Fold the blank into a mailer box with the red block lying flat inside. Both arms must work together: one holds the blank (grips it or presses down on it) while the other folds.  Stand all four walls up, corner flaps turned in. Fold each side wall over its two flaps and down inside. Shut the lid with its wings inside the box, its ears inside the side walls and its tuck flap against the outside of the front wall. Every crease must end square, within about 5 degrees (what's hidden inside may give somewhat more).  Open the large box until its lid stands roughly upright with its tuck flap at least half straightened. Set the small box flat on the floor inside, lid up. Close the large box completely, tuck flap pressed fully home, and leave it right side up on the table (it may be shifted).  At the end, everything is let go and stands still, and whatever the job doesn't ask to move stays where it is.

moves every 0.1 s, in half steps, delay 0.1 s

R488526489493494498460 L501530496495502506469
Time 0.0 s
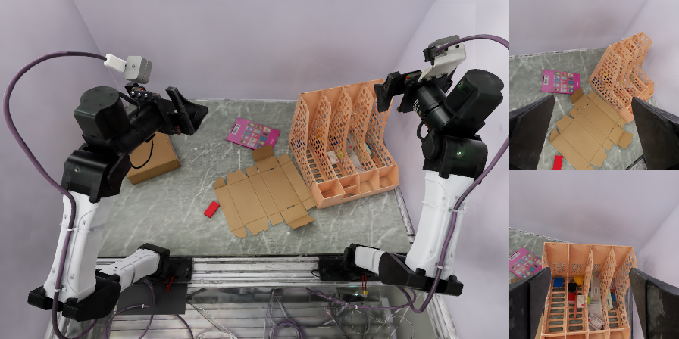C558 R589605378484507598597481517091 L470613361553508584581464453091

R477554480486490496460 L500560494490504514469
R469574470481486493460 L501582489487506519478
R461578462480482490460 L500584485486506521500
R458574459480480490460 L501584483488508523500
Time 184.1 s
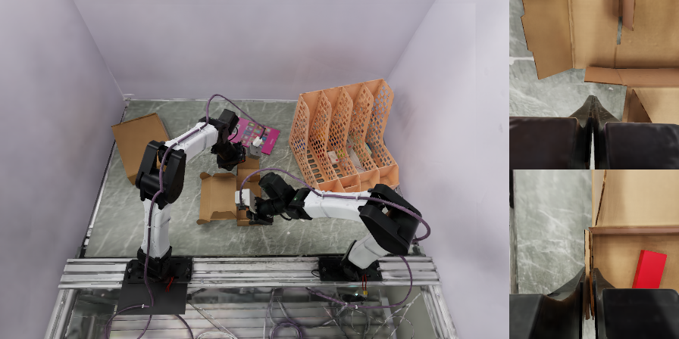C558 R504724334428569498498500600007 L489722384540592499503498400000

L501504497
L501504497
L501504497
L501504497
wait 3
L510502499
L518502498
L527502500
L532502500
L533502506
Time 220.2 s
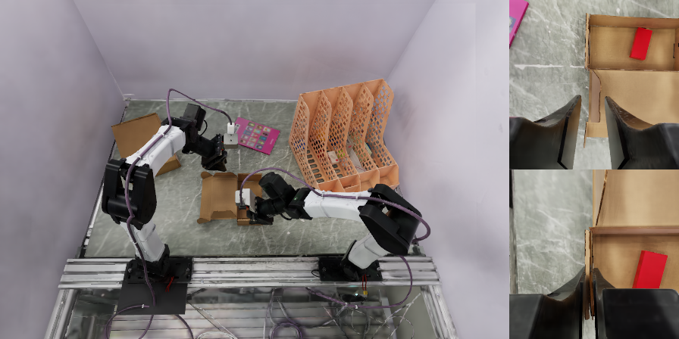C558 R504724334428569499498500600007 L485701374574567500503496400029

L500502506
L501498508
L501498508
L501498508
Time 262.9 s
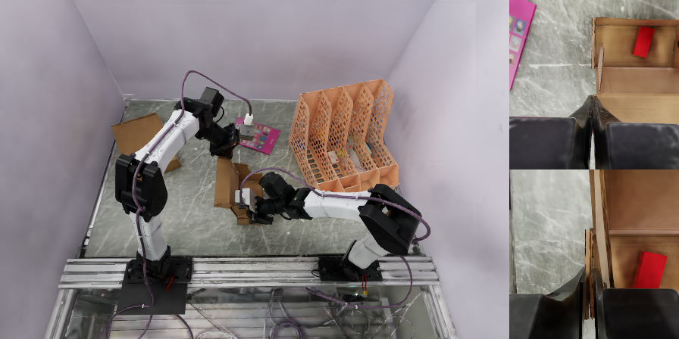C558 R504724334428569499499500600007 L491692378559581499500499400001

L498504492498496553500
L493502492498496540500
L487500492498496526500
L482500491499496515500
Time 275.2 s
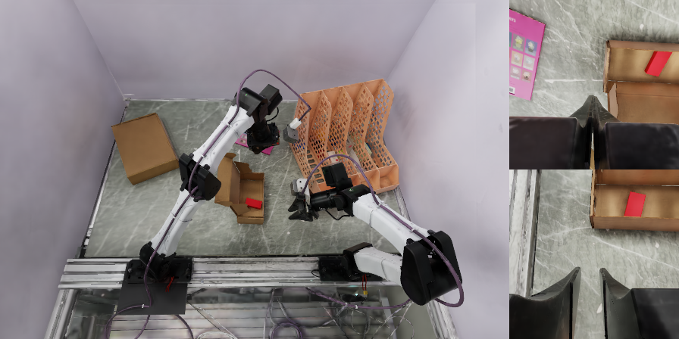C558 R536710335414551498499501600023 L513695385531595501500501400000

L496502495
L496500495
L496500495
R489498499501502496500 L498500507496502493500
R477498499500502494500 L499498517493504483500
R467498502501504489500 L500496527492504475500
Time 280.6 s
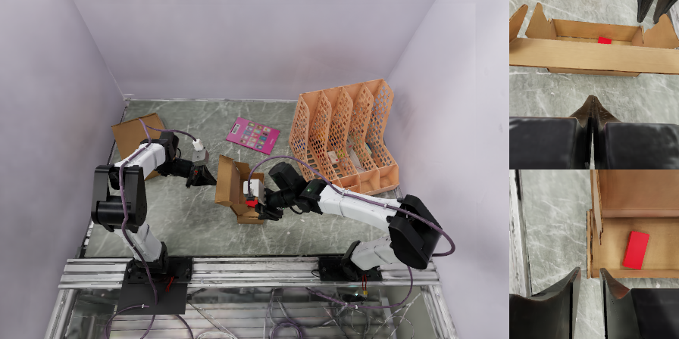C558 R512712336430571502503499600023 L477705361593535494497492400000

L499504517511500501500
L499504511506500500500
L500504506
L499504503
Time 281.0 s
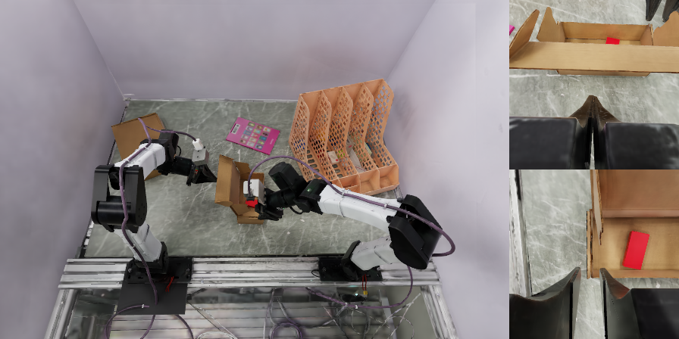C558 R512712336430571502503499600023 L478705363594535496497498400000

L499504498
L499504498
L499504498
L499504498
L499504498
hold
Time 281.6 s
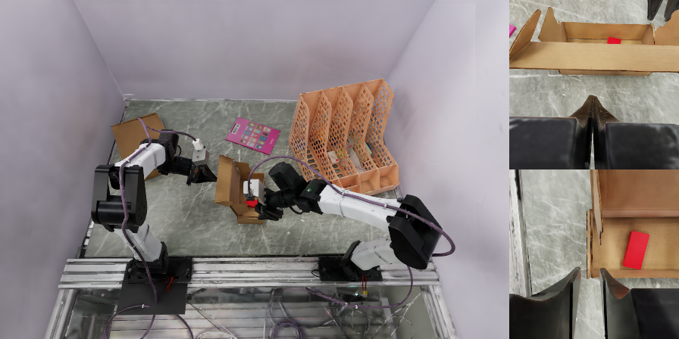C558 R512712336430571502503499600023 L478705364594535496497498400000

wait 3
R499512498
R495522497
R493530498
R491534499
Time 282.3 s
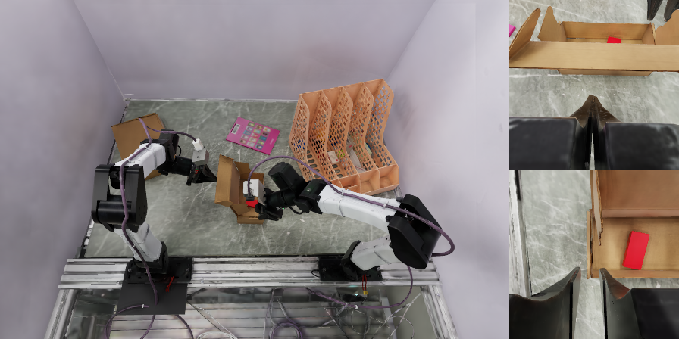C558 R511713336430571502503500600023 L478705364594535496497498400000

R492536496
R496528495
R497526497
R497526497
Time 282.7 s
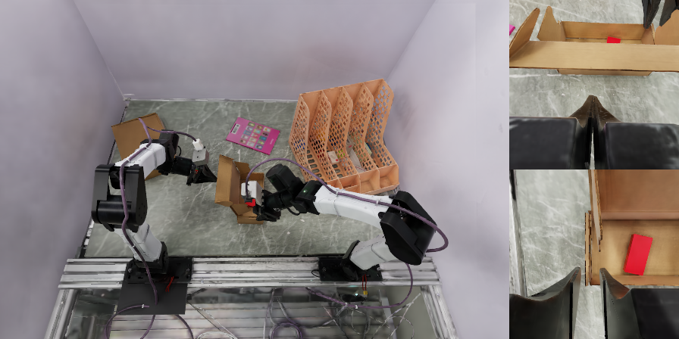C558 R510716336430571502502500600023 L478705363594535496497498400000

R496530495
R500532494
R500526494
R501520496
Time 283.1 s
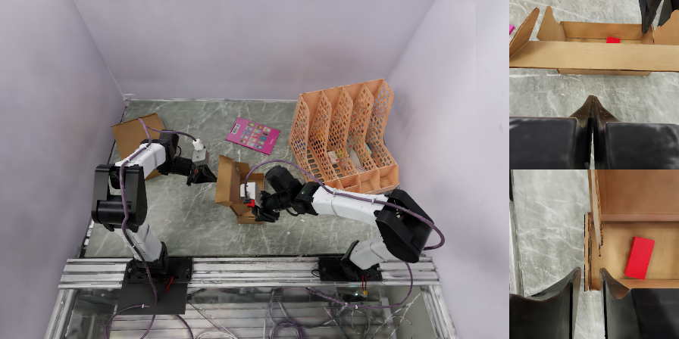C558 R509718336430571502502500600023 L478705363594535496497497400000

R503516495
R505516494
R505518494
R506518494
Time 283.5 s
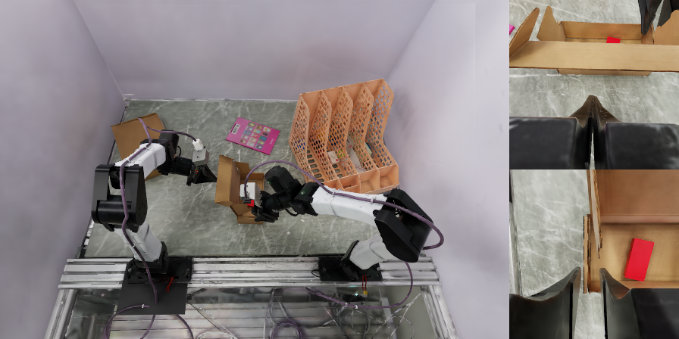C558 R509718336429571502502499600023 L478705363594535496497497400000

R505514496
R502508499
hold
hold
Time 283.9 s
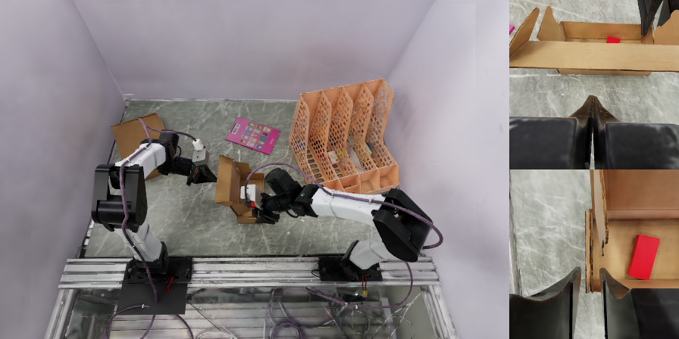C558 R510720336430572502503500600023 L478705363594535496497497400000

hold
R501500497500500500476
R501502497498500501476
R501500497498500501487
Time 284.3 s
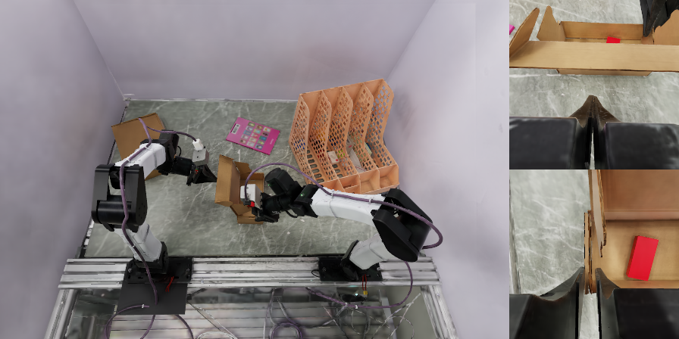C558 R509720336430571502503499600014 L478705363594535496497497400000

R502500499500500500493
R502500499500500500493
R502500499500500500493
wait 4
L510498499
L522494495
L530492497
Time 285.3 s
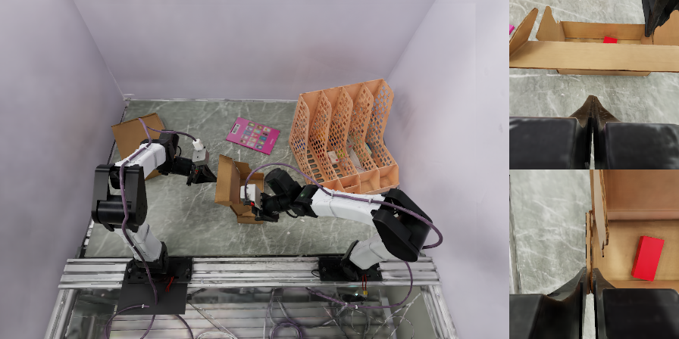C558 R509720336430571502503500600008 L478705363594535496497497400000

L537484497
L533474504506496500500
L528468508509496501500
L525466513509496501500
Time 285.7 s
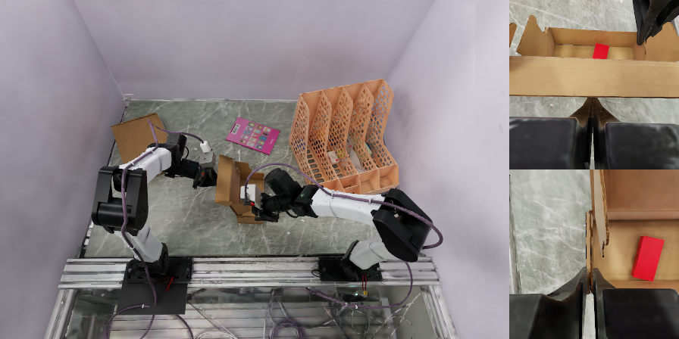C558 R509720336430571503503500600007 L483706360594535493495493400000

L525470511507496502500
L529476512507494502500
L533476513508494504500
L525480513509494503500
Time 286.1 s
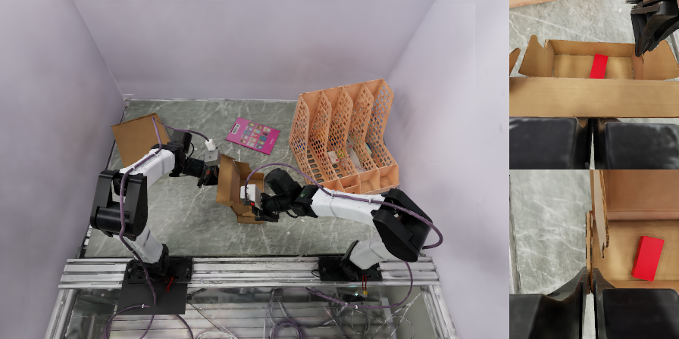C558 R509720336430571503503500600007 L487703360594534492494493400000

L520480517509494503500
L516482516509494501500
L517482515509494501500
L519484513509494501500
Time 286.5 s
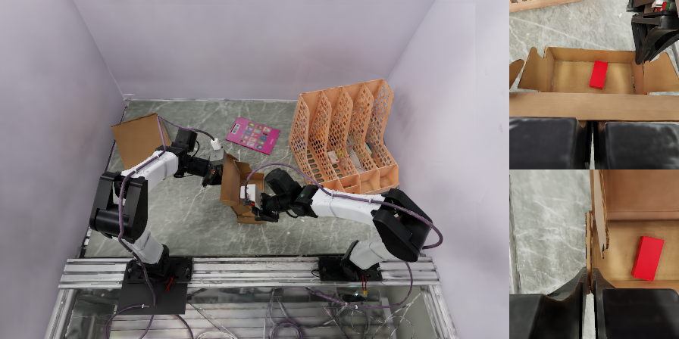C558 R509720336430571503503500600007 L491702360593535492495492400000

L514484512511494503500
L513484515511494503500
L515482514513494500500
L513482515513496500500
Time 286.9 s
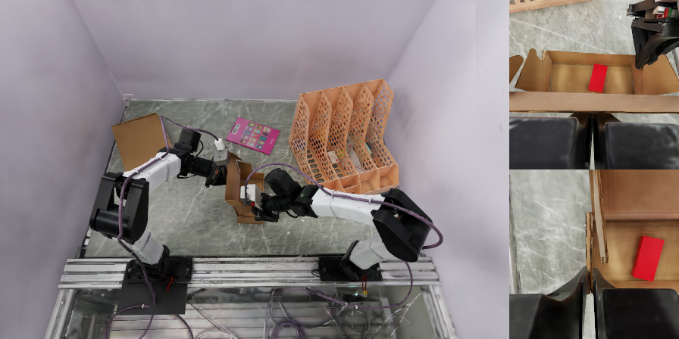C558 R509720336430571503503500600007 L493703360593535492495491400000

L513482515513496500500
L514482517513496500500
L511482515513494500500
L507482517513494500500
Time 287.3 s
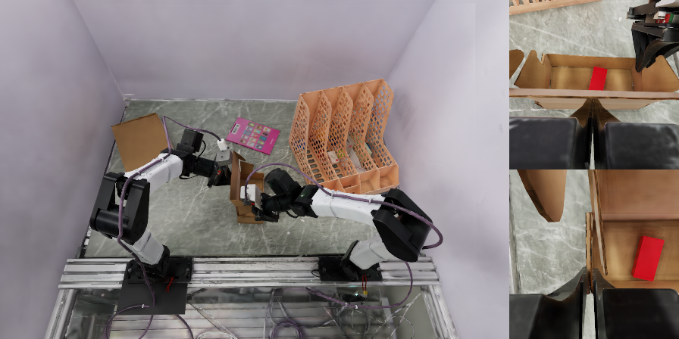C558 R509720336430571503503500600007 L495703360593535492495491400000

L505484515511494501500
L503482516511496501500
L503482516513496500500
L503482516513496500500
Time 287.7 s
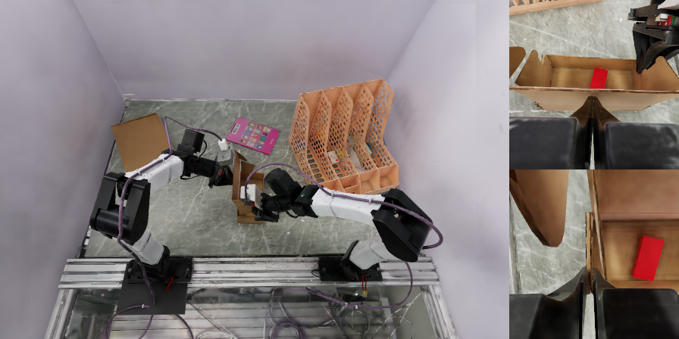C558 R509720336430571503503500600007 L496703360593535493495491400000

L502482514511496501500
L501484510508498499500
L500492506
L501498504
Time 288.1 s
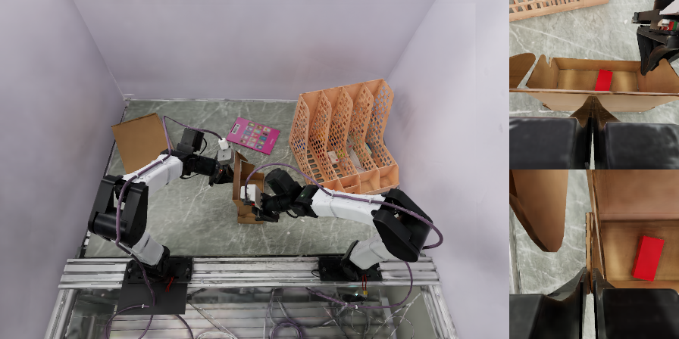C558 R509720336430571502503500600007 L496701361593536495497496400000

L501498504
hold
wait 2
R500500500500500500514
R500500500500498500513
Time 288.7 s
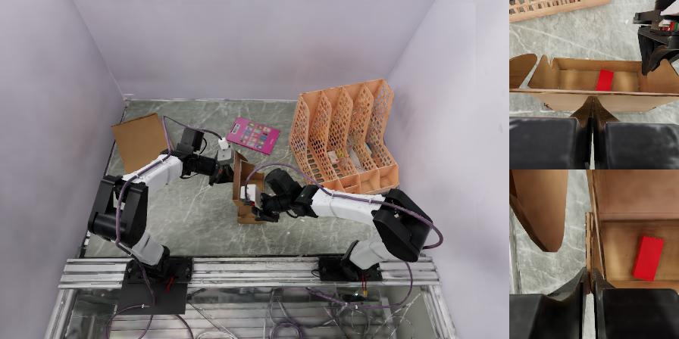C558 R509720336430571502503500600008 L496701361593536496497496400000

R500500500500500500512
R495496504
R493494504
R493494504
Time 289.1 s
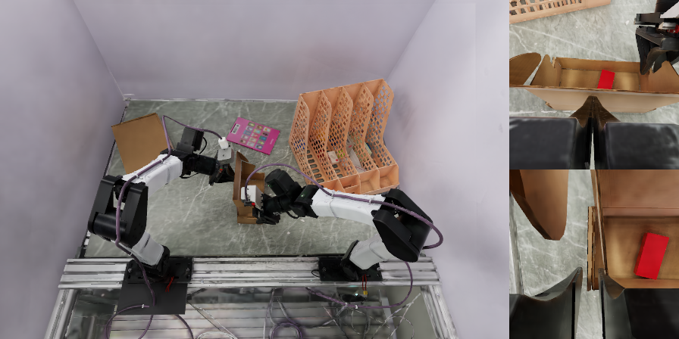C558 R510721335431572501503501600020 L496700362593536496497497400000

R493494504 L499504498
R493494504 L499504498
R494494506 L499504498
R494494506 L499504498
R494494506 L499504498
R495496504
R496498501
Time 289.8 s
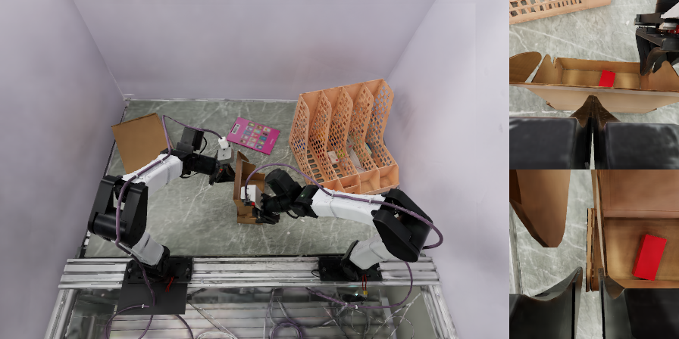C558 R510721335430572502503500600020 L496700362593536496497497400000

hold
hold
hold
R515488500
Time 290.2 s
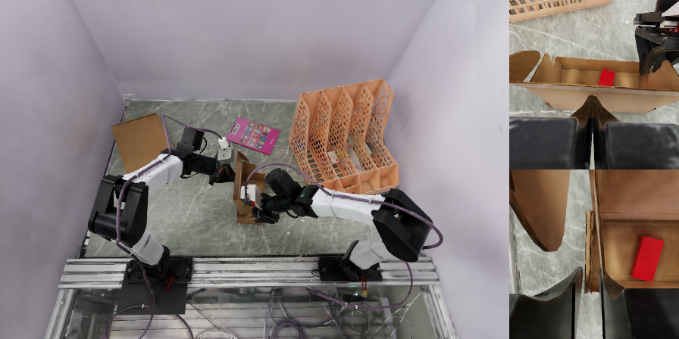C558 R509720336430571502503500600020 L496701362593536496497496400000

R529476499
R541464497
R553462494
R557468488494496495500
R558474484491494492500
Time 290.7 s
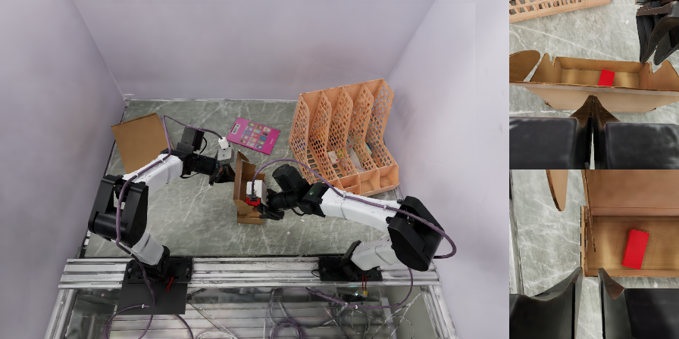C558 R514714337428569506505496600020 L496701362593536496497496400000

R567484487492494502500 L506502494501500502500
R573490494492492515500 L513504488501500504500
R579496498494492527500 L519508488502500506500
R577504492493490530500 L520512491502498508500
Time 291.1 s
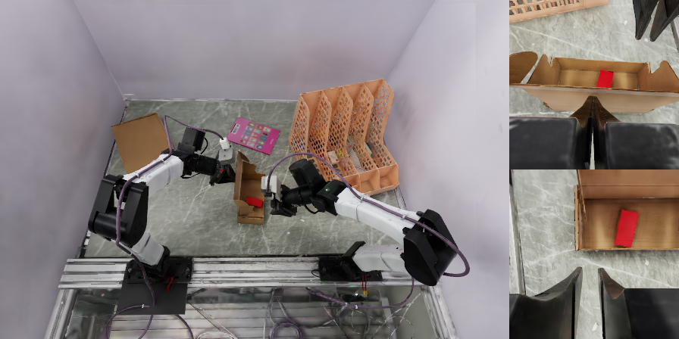C558 R524710340425566508508497600020 L497701361593536494496496400000

R547504483493486523500 L512510498502496506500
R536498480495482523500 L507512502502494508500
R529496478495482523500 L505514503502494508500
R533500479493486523500 L507516502503496510500
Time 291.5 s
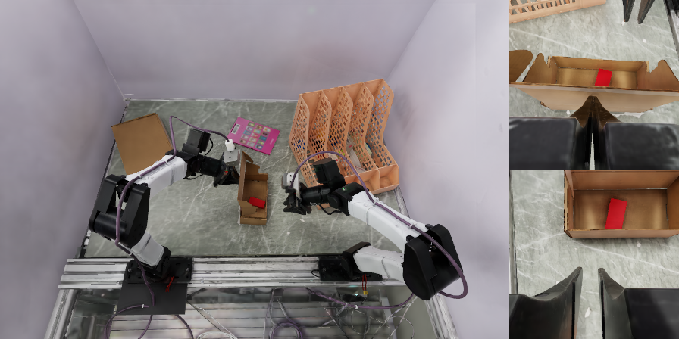C558 R533710342419558509508497600020 L500701360592538494495496400000

R531502478491488519500 L507514502502496508500
R512498473492486515500 L509516503501496510500
R502498472493488511500 L510520505502496512500
R497502471490490507500 L508516506502496512500
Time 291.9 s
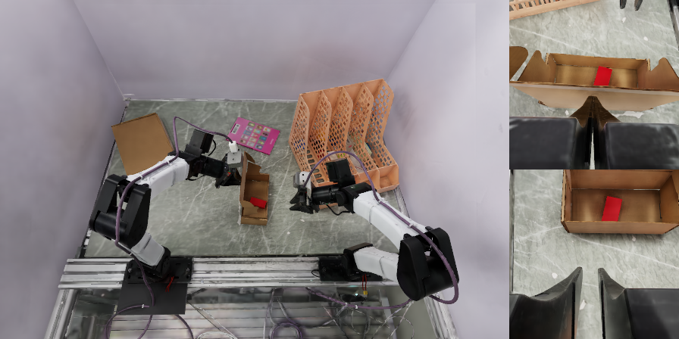C558 R538710343414551508506496600020 L501703359591542494495496400000

R498504475489492504500 L509514510502496512500
R499504477489494504500 L510510512504494513500
R500504479489494504500 L510506512504496511500
R501504483490496503500 L509510508502496512500
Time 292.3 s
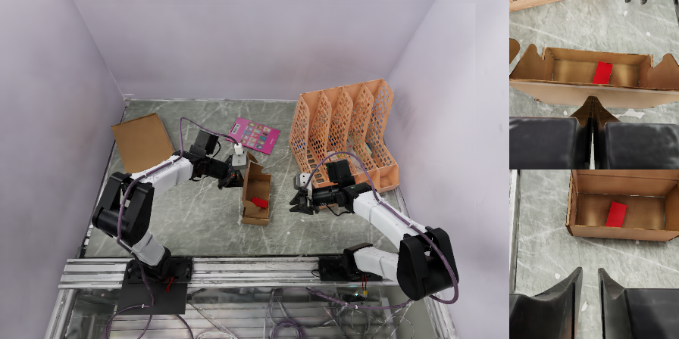C558 R538710341413549505504496600020 L503705359589546494495496400000

R500504487492498501500 L509510508502496514500
R499504492494500500500 L507510508502494512500
R501502496 L504506507502496508500
L499502509502494506500
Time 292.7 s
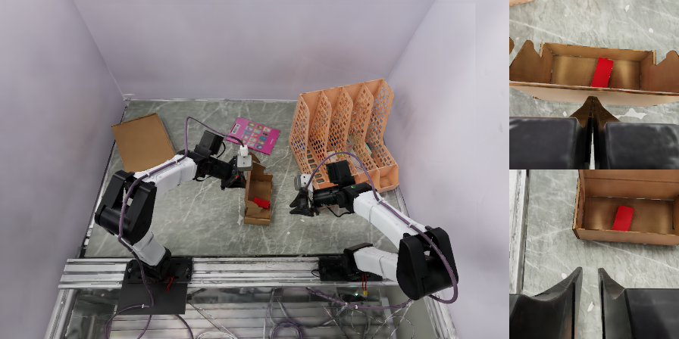C558 R538710339413549502503500600020 L504707358586550494495496400000

L499500509501496504500
L499500509
L499498509
L501498508
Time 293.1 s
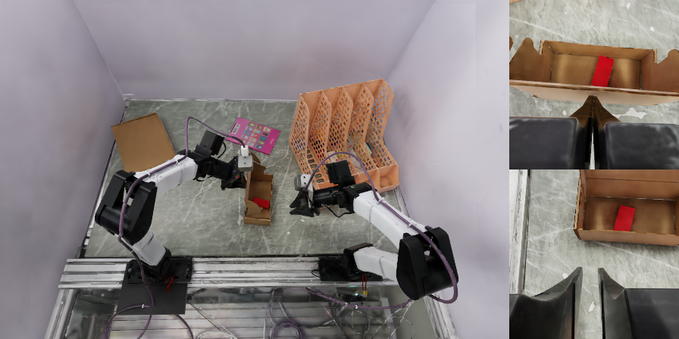C558 R538710339413549502502500600020 L504707359586551494496496400000

L500498506
hold
hold
hold
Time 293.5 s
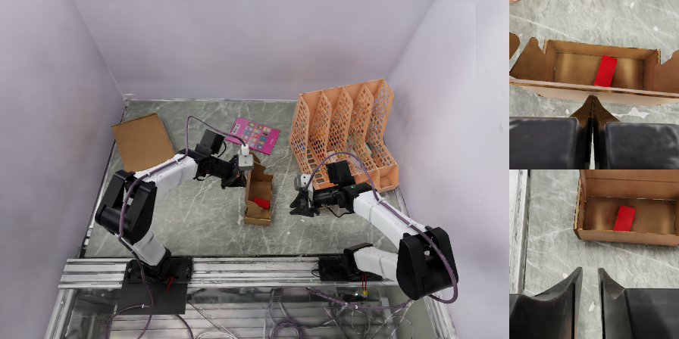C558 R538710339413549502502500600020 L504707360585552496497496400000

hold
hold
R481500514501506502480
R463500529502514506480
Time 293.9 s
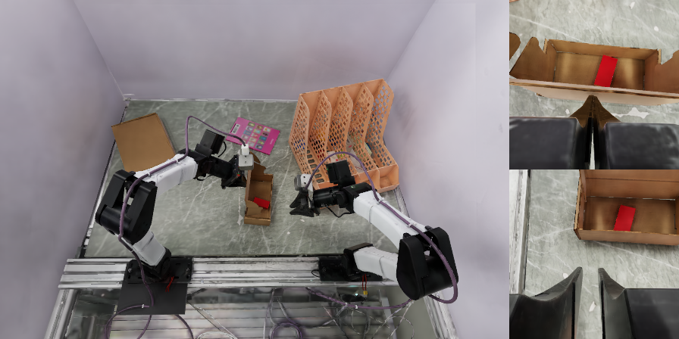C558 R538710339413548502503501600015 L504707360585552496497496400000

R447500544504520507489
R440498557507526508500
R440492569509530510500
R443488573512532511500
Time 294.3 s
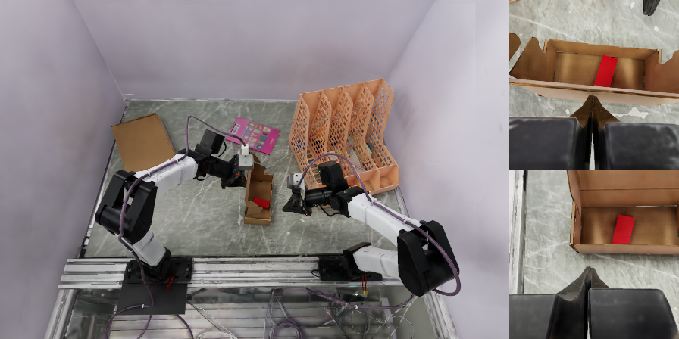C558 R531712341412547505508505600000 L504707360585552496497496400000

R455484564512528511500
R462480560514524510500
R467480555513522508500
R469482548513520507500
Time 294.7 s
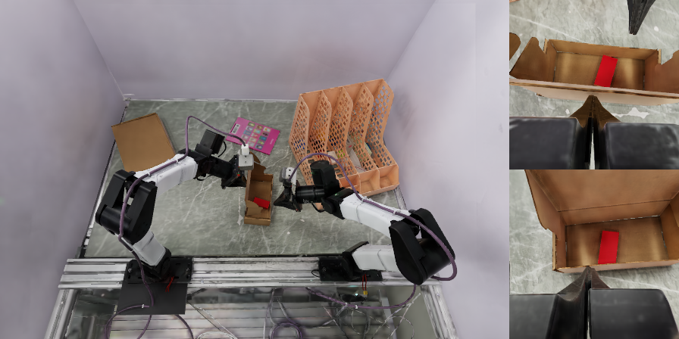C558 R525712347411544514518505598000 L504707360585552496497496400000

R472484543513518507500
R475482541513516507500
R482482537514514506500
R488488529512510505500
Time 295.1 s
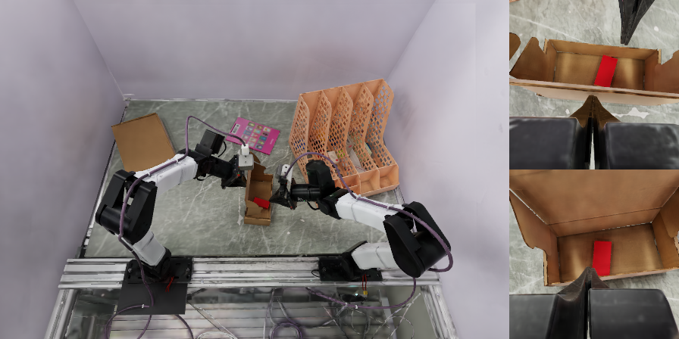C558 R521712350411542519523505597000 L504707360585552496497496400000

R491494526514508504500
R494502521511506503500
R495504518511506501500
R495498518511506503500
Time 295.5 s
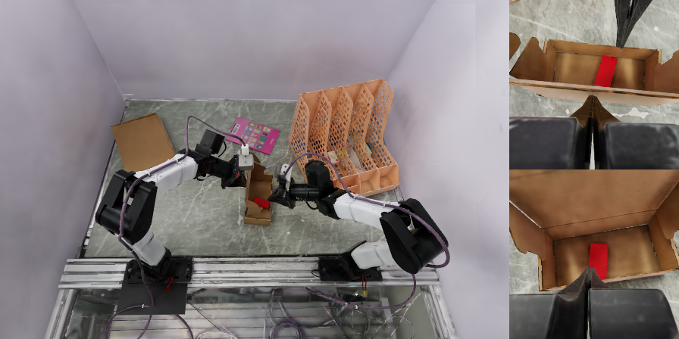C558 R521713351411542520525505597000 L504707360585552496497496400000

R493490519511506503500
R495490518511506503500
R495490518511504501500
R495490516511504501500
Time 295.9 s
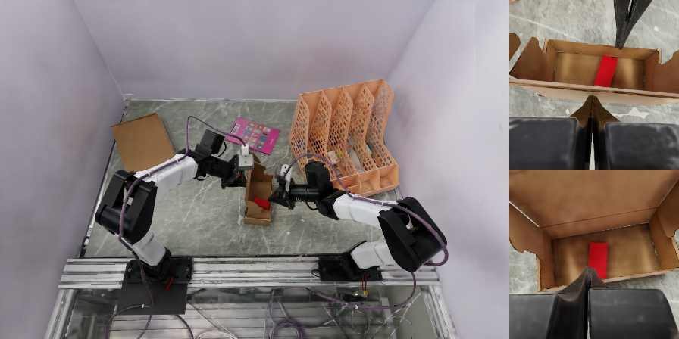C558 R521714351411541521525505597000 L504707360585552496497496400000

R496492514509504501500
R497492511509502501500
R499494509506502500500
R499498504
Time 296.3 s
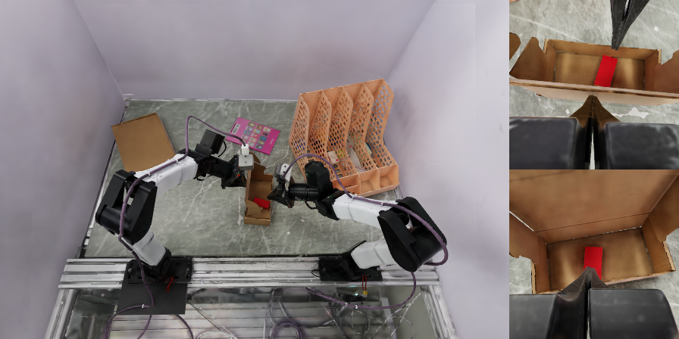C558 R520713353411540524527501596000 L504707360585552496497496400000

hold
hold
hold
R499506498
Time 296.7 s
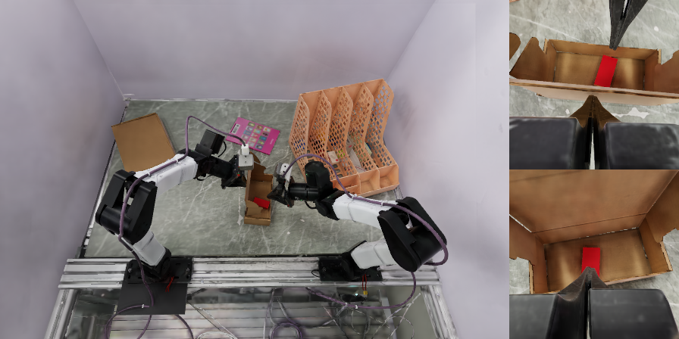C558 R520713353412540525528500596000 L504707360585552496497496400000

R499512498
R499510498
R501514497
R501514497
R502514499
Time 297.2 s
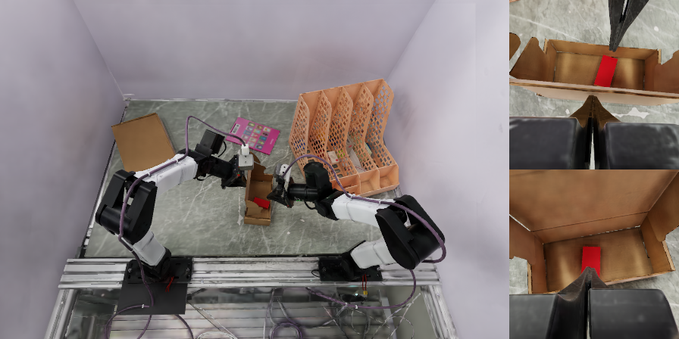C558 R520714353412540525527501596000 L504707360585552496497496400000

R501514497
R500510500
R500508500
R500508500
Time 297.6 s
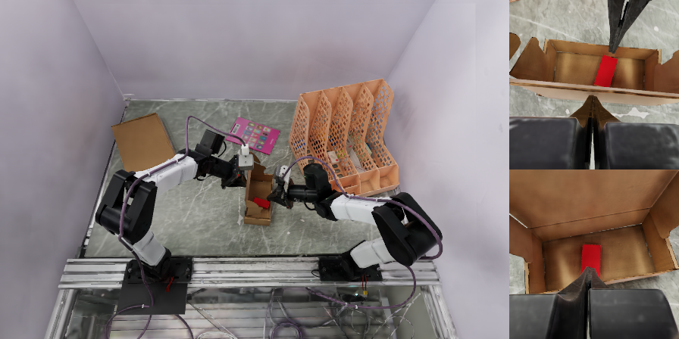C558 R520716353412540525527501596000 L504707360585552496497496400000

R501508497
R501508497
R501508497
R501510497
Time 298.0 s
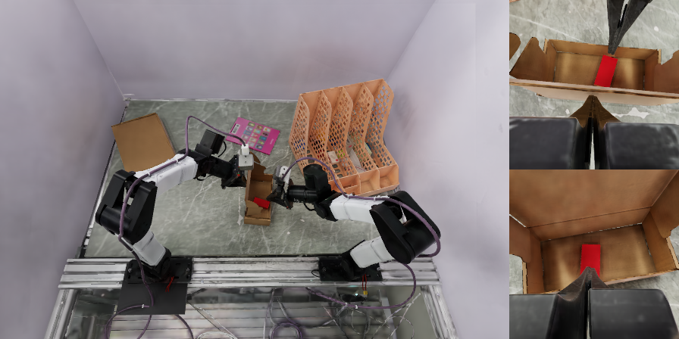C558 R520717353412540525527500596000 L504707360585552496497496400000

R501508497
R501510497
R501508497
R501508497
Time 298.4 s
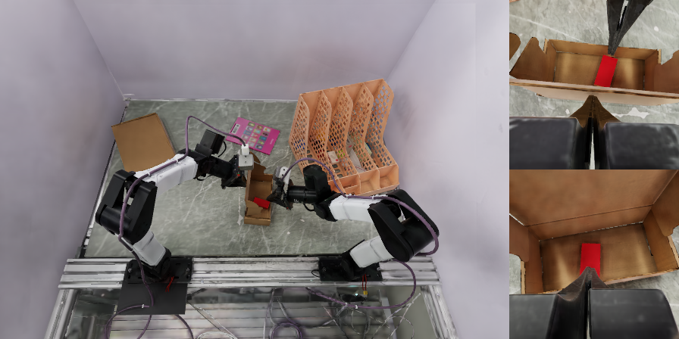C558 R520718353412540525527500596000 L504707360585552496497496400000

R501506497
R501504497
hold
R501504497
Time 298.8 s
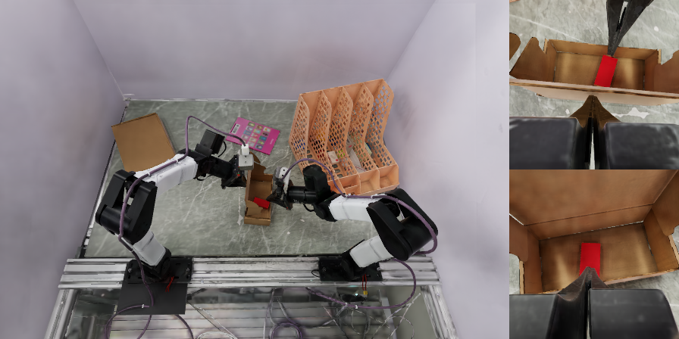C558 R520718353412540525527500596000 L504707360585552496497496400000

R501504497
hold
L496488489500508494500
R500504500 L493478477500516487500
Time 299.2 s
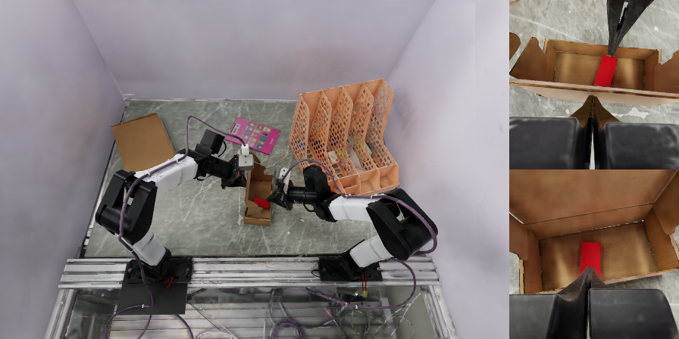C558 R520719353412540525527500596000 L504707360585552495497496400000

L497466478499516484500
L500456485501512483500
L505450496502506487500
L512448498505502488500
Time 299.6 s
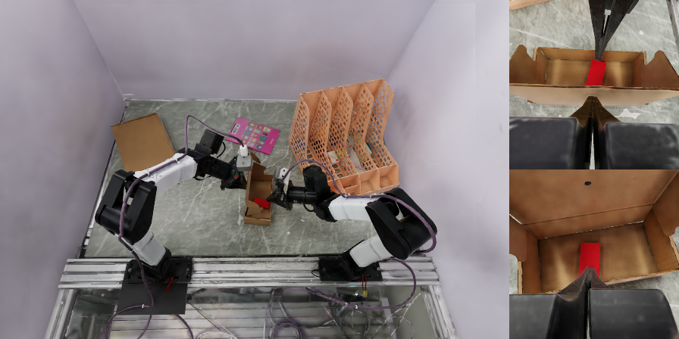C558 R520719353412539525527500596000 L505705357587548488490494401000

L518458498505500494500
L522466495
L526474496504500501500
L527482498505498503500
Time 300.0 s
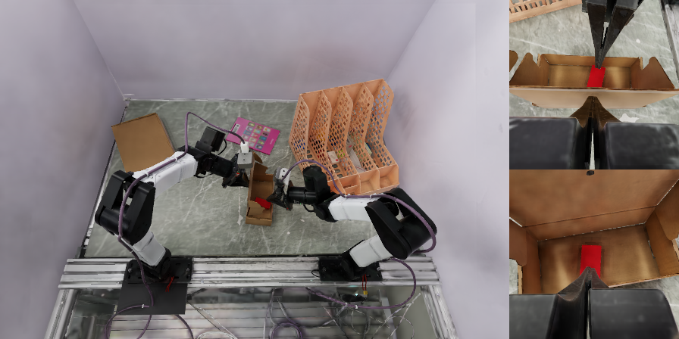C558 R520719353412540525527500596000 L507701356588546487489494401000

L527490504506496506500
L523500507507494508500
L523506512507494508500
L521512514507494508500
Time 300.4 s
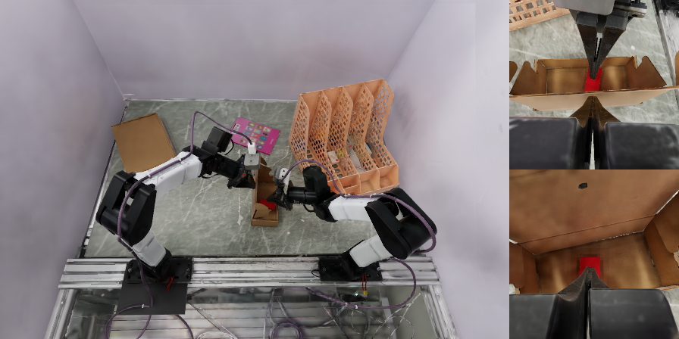C558 R520719353412540525527500596000 L511700354587547486487494401000

L514514517506492506500
L512514517506492506500
L512512517506492506500
L513512515506494506500
